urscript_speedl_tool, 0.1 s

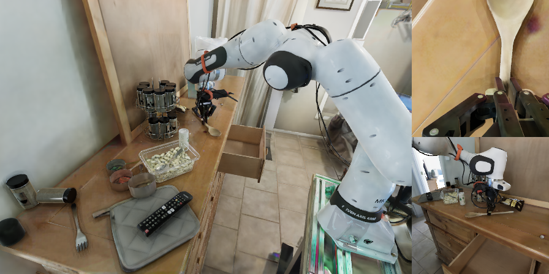R 16 491 928, 6 99 -13, -89 0 -45, 12. Camera 505, 3 53 85, 100 -5 0

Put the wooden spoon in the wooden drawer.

speedl(in_tool([0.002, -0.002, -0.015, 0.00, 0.00, 0.00]), a=5)
rq_move(255)
